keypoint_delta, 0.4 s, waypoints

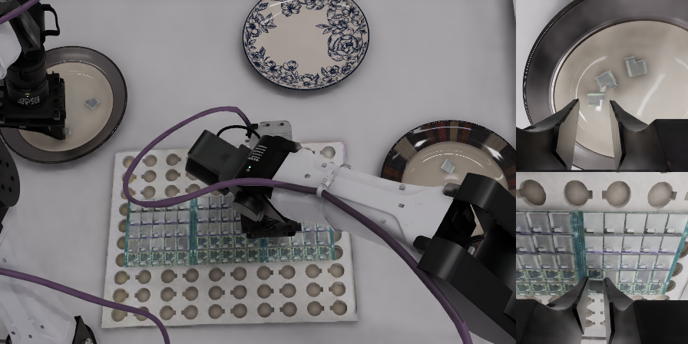R -40 809 225, 1 97 24, 100 -2 2, 17. L -403 817 415, -35 93 -10, -15 5 99, 32. Camera 854, -7 93 36, 100 8 0

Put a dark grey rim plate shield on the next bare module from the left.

R499510500500499500491500500 L496508497500500506503500497
